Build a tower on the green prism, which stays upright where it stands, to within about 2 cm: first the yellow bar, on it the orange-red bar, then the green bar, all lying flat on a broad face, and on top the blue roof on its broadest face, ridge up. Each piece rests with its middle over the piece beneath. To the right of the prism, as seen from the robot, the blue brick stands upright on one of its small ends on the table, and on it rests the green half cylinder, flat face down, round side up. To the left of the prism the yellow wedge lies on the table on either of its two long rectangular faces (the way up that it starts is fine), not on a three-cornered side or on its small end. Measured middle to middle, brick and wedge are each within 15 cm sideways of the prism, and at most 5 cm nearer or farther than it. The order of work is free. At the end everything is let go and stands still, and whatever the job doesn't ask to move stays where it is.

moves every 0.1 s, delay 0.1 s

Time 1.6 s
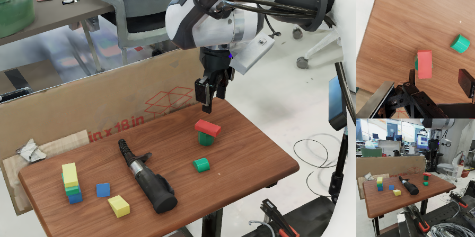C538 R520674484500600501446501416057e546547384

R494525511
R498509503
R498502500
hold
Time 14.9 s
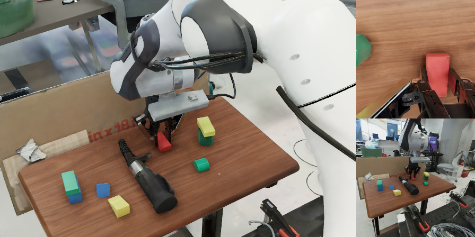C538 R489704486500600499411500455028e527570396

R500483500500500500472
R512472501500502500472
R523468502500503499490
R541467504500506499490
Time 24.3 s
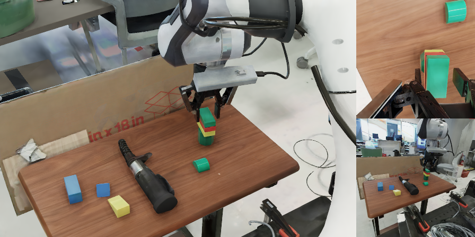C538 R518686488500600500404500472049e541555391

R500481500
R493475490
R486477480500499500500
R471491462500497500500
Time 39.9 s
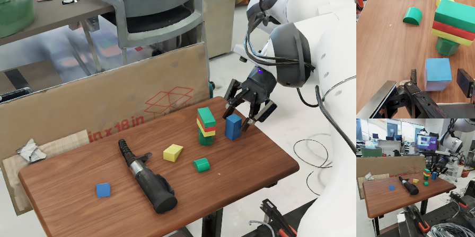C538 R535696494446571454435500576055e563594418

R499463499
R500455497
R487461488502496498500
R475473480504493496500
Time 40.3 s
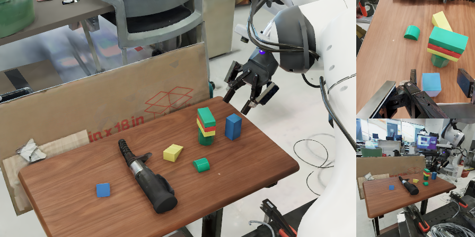C538 R534680494446571454435500576055e561585415

R455493468507488492500
R448503464509485491500
R447510461513481490500
R450513463515478490500
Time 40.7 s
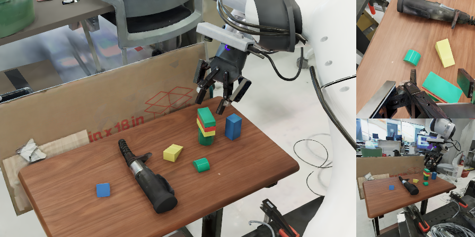C538 R514676482463580453421500562055e549570406

R451513462517477491500
R449513463517477492500
R451514464518478494500
R451513464518478495500
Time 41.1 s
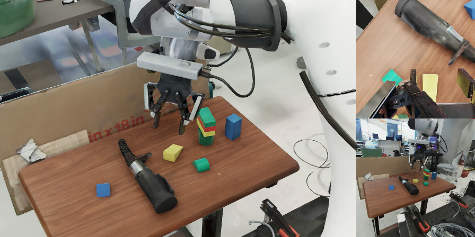C538 R491681467488593466405500531055e535559392

R450513465519478497500
R449514465518478498500
R453515468515482500500
R459515472512486500500
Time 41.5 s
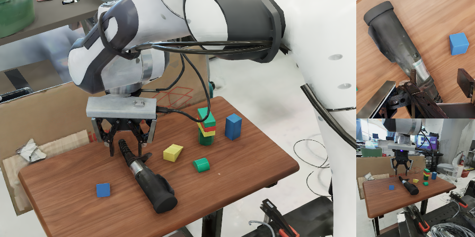C538 R468687452500599489400500499055e526554380

R473513483509491501500
R482513489506495500500
R495508498502498500500
R500503501
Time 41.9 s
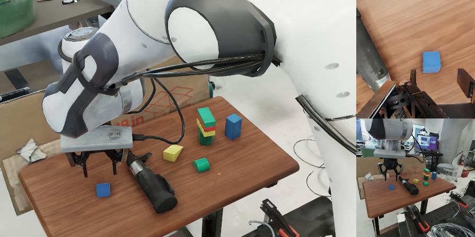C538 R457692445500600500401500486055e521555376

R501499502
hold
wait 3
R501507500
R501514500
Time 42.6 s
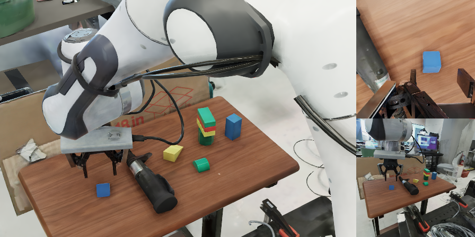C538 R457692445500600500401500486055e520556376

R500522500
R498524501
R498518501
R498513501
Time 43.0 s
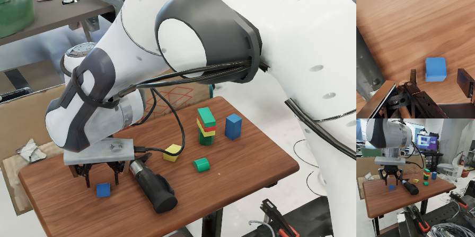C538 R457700445501600499401501486055e518559378

R499508501500500501491
R498507501500500500491
R499505501501500500460
R498503500501500500460
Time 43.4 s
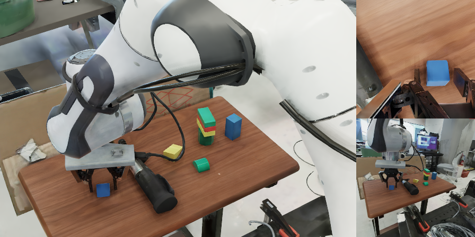C538 R457703445500600499401500486044e517561379

R500501500501500500460
R501500501500500500467
R501491501500500500471
R500481501500500500471
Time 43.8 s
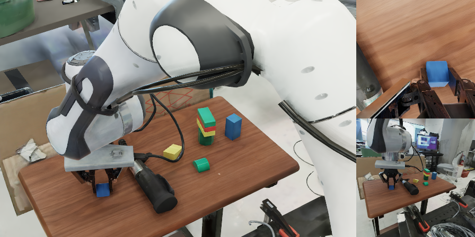C538 R457703445500600500401500486029e517561379

R510469507500499500471
R521465514
R538469527500498500490
R546474533500497500490
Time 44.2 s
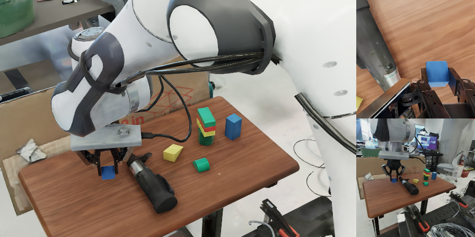C538 R463691450500600500401500485029e523555377

R551480538500496499490
R550482537500496499490
R549483537500496500490
R550483537500496500490
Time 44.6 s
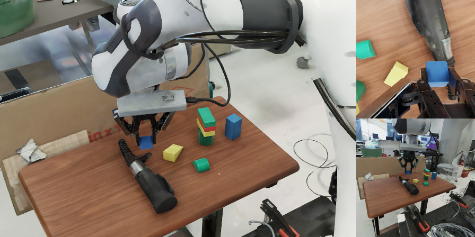C538 R484682465500600500402500480029e533550380

R550484537499496500490
R548484537499495500490
R545486536500496500490
R541489533500497500490
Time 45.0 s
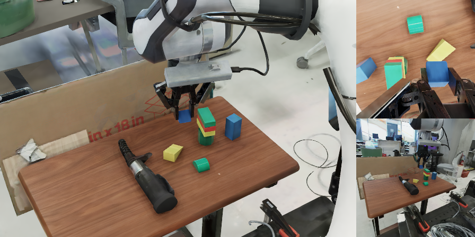C538 R506675480500600500403500474029e540549384

R527498523
R517503516
R506505507
R500501503
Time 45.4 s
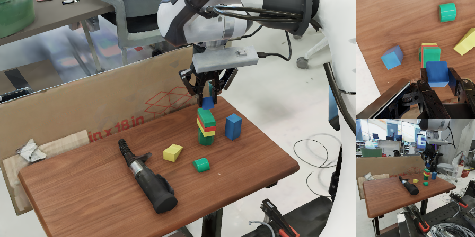C538 R517674489501600500404501472029e544550387

R498499501
hold
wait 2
R500508499
R501516499
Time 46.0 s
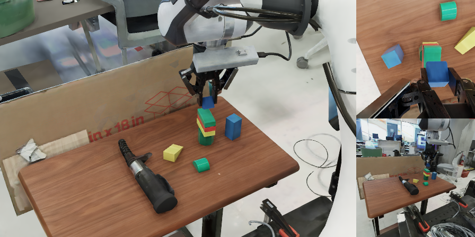C538 R517674489500600500404500472029e543551388

R501520500
R500517501
R499510501
R499507501
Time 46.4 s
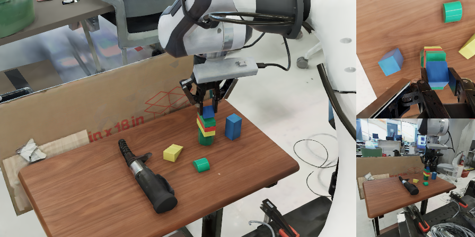C538 R518681488501600500404501472029e542553390

R500504501500499501526
R500502501500499501526
R500501500500500500526
R499500500500500500518
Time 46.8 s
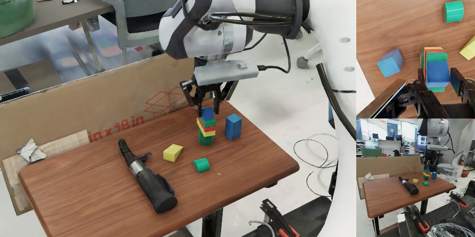C538 R518682489500600499404500471041e542554391

R499491500500500500509
R501482501
R501473497
R500472494
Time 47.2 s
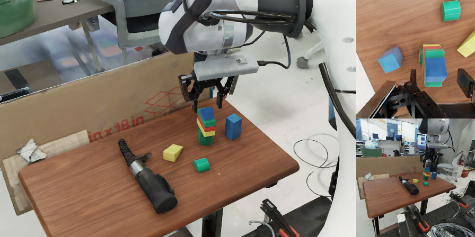C538 R517678489500600500404499471055e543552389

R499487479500498499500
R498501467500496499500
R497519453501495500500
R497525450501495500500
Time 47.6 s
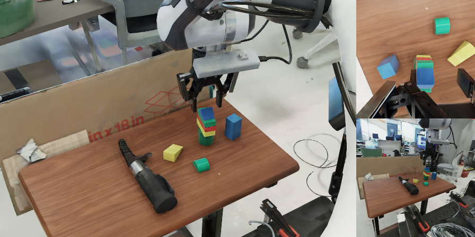C538 R516674479500600499405500468055e545547383

R498535459501494500500
R498538472501494500500
R500533489501496500500
R500525496
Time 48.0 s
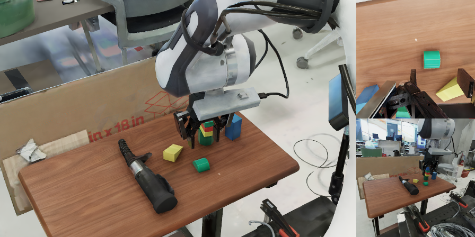C538 R515688464501600500408501460055e544545380

R499509501
hold
hold
hold
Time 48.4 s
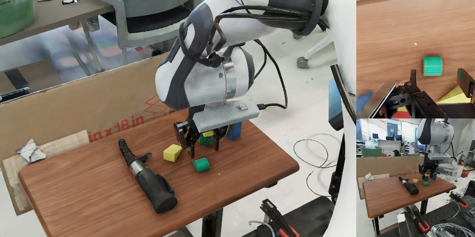C538 R515692464501600500408501460055e542548383

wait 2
R500510499500499500500
R500521499
R500528501
R499525502
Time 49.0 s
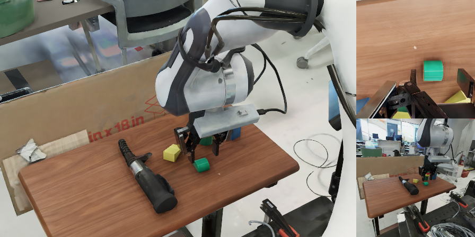C538 R515697463501600500409500459055e542549385

R499514502500500501492
R499509502500500501492
R500505502500500500460
R499504502500500500460
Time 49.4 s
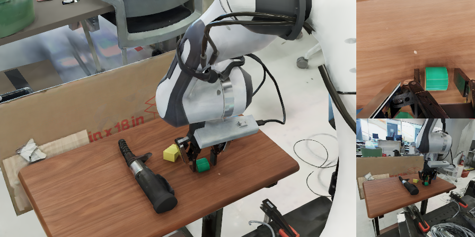C538 R515703463500600500409500459045e540553389

R499501501500500500460
R500500501500500500466
R500492501500500500471
R499483501500500500471
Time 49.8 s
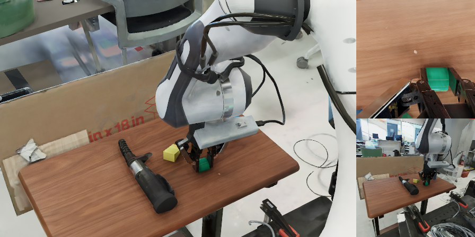C538 R515703463500600500409500459029e540553388

R500468500500500500471
R502460498
R504460502500504499490
R506465507500508499490
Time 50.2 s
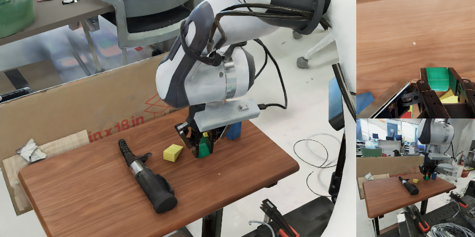C538 R514690464499600500408499460029e544547383

R511473515500517499490
R514477520500524499490
R515480524500529499490
R514483526500533499490
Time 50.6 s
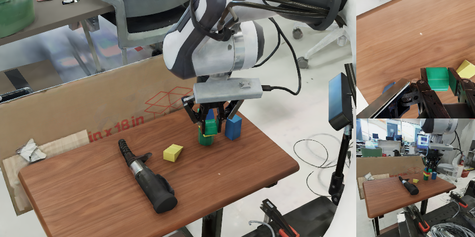C538 R519679470499600500401499488029e547544379

R516487528500534499490
R517491529499534499490
R517494530499534500490
R517496531500534500490
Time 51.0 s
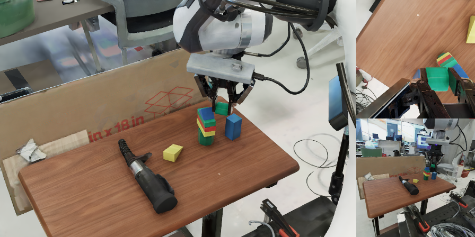C538 R527673481500600500408500538029e546546382

R516506529500530499490
R515516525500525499490
R507522516500517500490
R504521509500510500490
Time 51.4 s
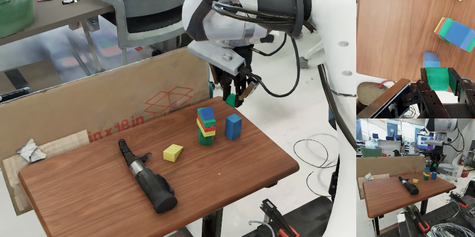C538 R533677492500600500430500572029e544551388

R500511502500505500490
R499503502
R499499502
hold
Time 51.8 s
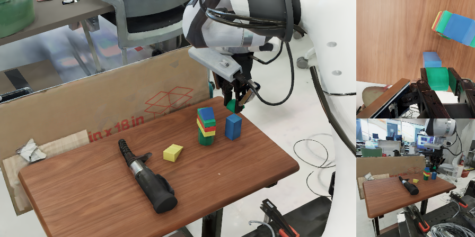C538 R534681493500600499435500576029e542554391

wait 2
R500507500
R500515500
R499519501
R499517502
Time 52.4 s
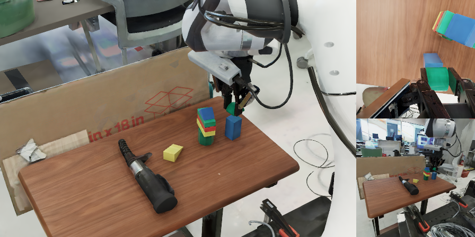C538 R534684493500600499436501577029e542555392

R499509502
R500506501
R500504501501499500526
R500503501501499500526
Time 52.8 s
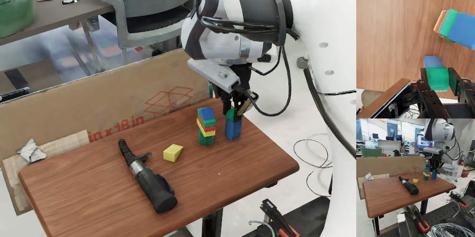C538 R534688493500600499436500576029e541558394

R500500500500499500526
R500499500500500500518
R500491500500500500509
R500484500
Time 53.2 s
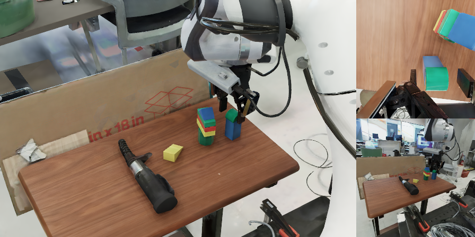C538 R534688493500600500435500576055e541557394

R501468499
R501459498
R501454498499500500519
R501456498499500499519
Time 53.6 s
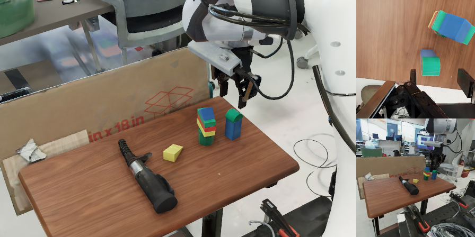C538 R533675493499600500435499576057e543552389

R501469499500500499526
R500479499500500499517
R501492499500500500508
R502498499
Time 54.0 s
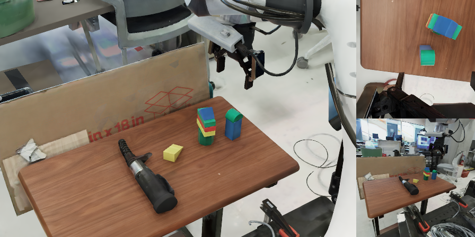C538 R533663493500600500435500576084e546548385

hold
hold
hold
hold
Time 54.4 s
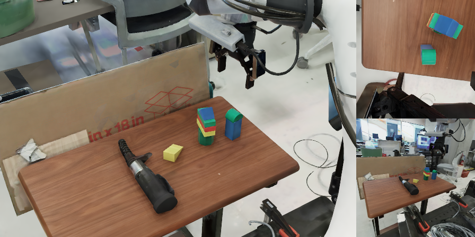C538 R534662493500600500435500576084e546547385

hold
hold
hold
hold
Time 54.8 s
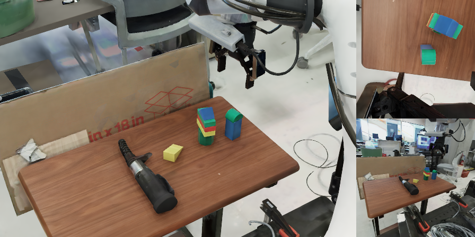C538 R534662493500600500435500576084e546547384

hold
hold
hold
hold
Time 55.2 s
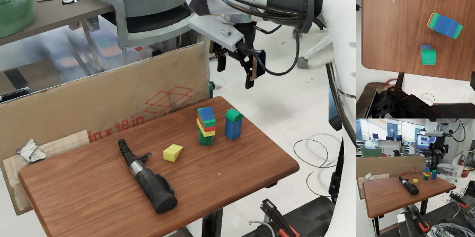C538 R534662493500600500435500576084e546547384

hold
hold
hold
hold
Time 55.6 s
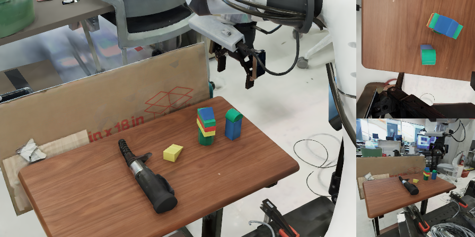C538 R534662493500600500435500576084e546547384

done
